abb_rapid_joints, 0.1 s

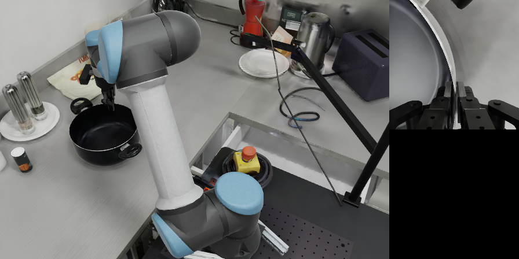R joints -212 -53 90 -126 -90 -60, 238 637 96, -1 0 -100, 88 48 -1, 3. Camera -472 -156 981, 61 36 -71, 51 -86 0
MoveAbsJ [-212.0,-53.3,90.0,-126.3,-89.7,-60.4], vmax, fine, tool0;
g_MoveTo 3.5;

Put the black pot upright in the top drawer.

MoveAbsJ [-211.8,-54.0,89.4,-125.0,-89.7,-60.3], vmax, fine, tool0;
g_MoveTo 0.0;
